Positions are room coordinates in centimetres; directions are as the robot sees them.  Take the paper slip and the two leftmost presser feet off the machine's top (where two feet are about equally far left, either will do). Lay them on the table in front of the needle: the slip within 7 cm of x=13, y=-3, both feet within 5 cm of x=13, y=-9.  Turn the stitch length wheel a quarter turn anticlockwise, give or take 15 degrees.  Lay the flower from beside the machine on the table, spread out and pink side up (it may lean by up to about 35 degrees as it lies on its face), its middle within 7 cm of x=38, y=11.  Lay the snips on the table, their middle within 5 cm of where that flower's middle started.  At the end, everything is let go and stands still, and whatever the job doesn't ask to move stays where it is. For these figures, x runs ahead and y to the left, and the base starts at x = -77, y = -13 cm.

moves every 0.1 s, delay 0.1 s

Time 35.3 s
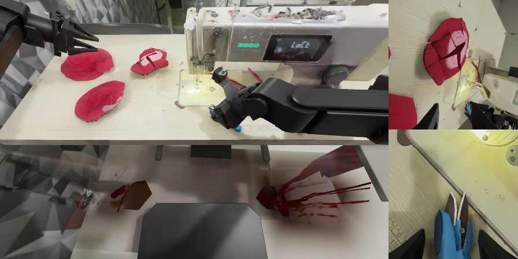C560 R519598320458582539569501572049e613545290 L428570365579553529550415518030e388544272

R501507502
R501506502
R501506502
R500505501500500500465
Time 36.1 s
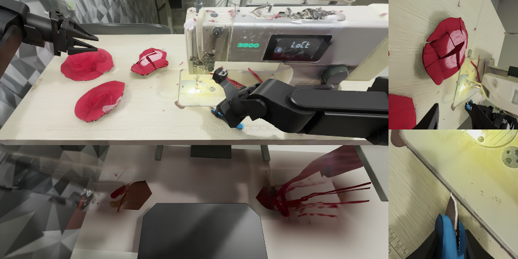C560 R519598321458581541570500572024e613546290 L428570365580553529550415518030e388544272

R500504497499500499492
R500504498
R500504497
R501504498
R501504498
R501504498
R500504497
R500504498
R501504498
R501504498
R501504498
R501504498
R501504498
R500504498
R491488491
R482473484499499500490
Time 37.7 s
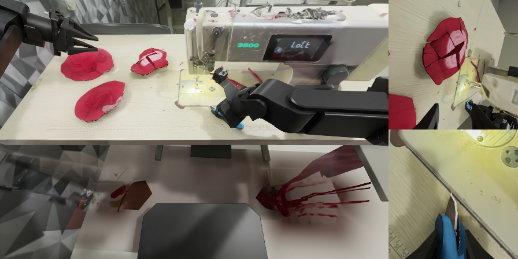C560 R520598321460582541571500570024e612546291 L428569365580553529550415518030e388544272

R466473481501495502490
R454476483504493504490
R454483485504494503490
R456486489503495502490
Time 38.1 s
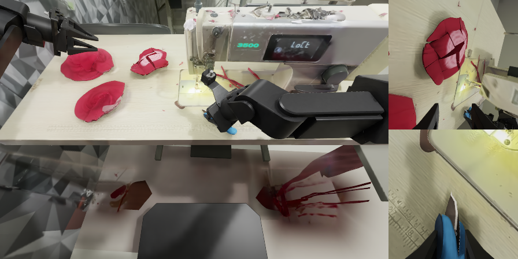C560 R509595314461584538571501571024e602548296 L428569365580553529550415518030e388544272

R456485494503495502490
R455484500504496503490e459506515
R458487508504498502490e461506513
R459490511502500502490
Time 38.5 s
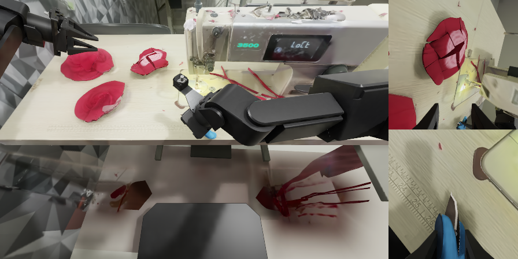C560 R496594311459584537567500574024e588551302 L428569365580553529550415518030e388544272

R459490513502500502490
R458488517503500503490
R460488519503501502490
R462488520502501502490
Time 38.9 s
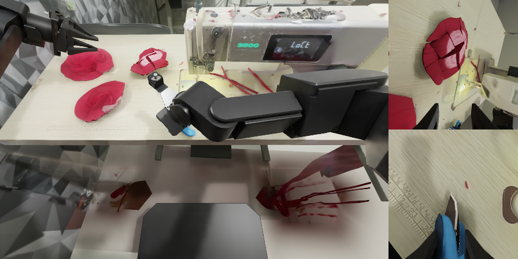C560 R480595314459584537568500574024e573553305 L428569365580553529550415518030e388544272

R463486524502500502490
R467484531503501502490
R471484534503501502490
R480485524503501502490e485495503
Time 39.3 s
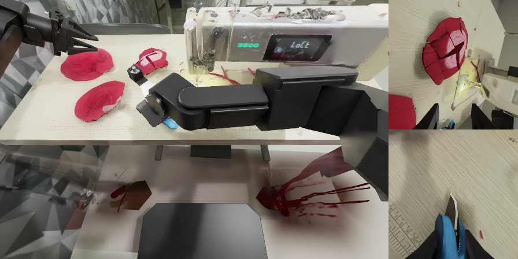C560 R469595321459584536566501575024e563552306 L428569365580553529550415518030e388544272

R485491520503502502490e489499501
R485495517503500503490
R485499514
R487498512
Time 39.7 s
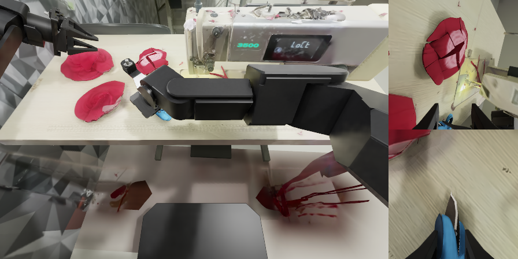C560 R465596328459583538567499574024e559552307 L428570365580553529550415518030e388544272

R488495510
R488494508
R490492506
R492494504
